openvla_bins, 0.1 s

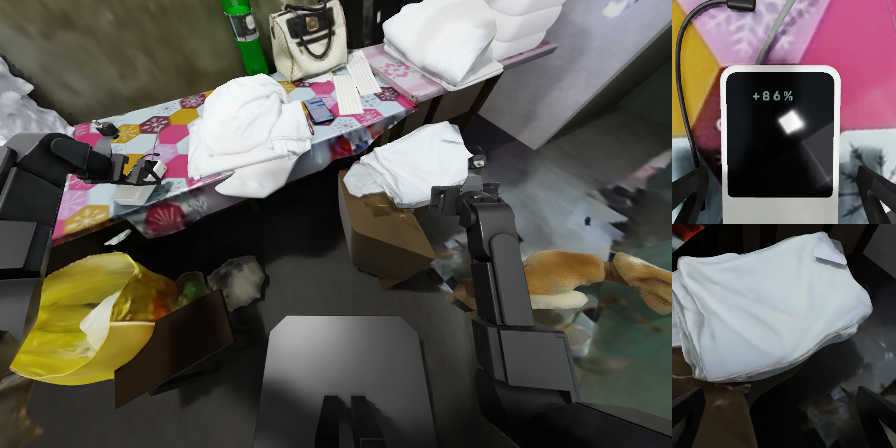R 315 -91 541, 12 -47 87, 99 -3 -15, 99. L -541 -122 550, 3 13 99, 100 5 -3, 99. Base. Camera 440, -1 -49 -87

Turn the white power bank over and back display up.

128 128 128 128 128 128 253 128 128 128 128 128 128 247 128 128 128
